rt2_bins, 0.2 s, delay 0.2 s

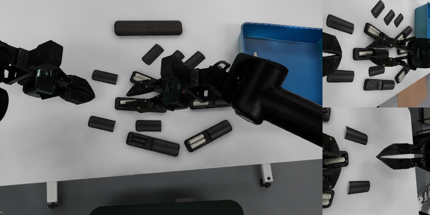R 466 160 28, 9 76 -64, 99 -13 -1, 19. L 466 262 53, -6 -73 -68, -100 8 0, 0. Camera 161 220 872, 31 -16 -94, -6 -99 14

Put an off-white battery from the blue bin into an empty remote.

0 128 127 131 121 129 131 199 128 128 128 128 128 128 255
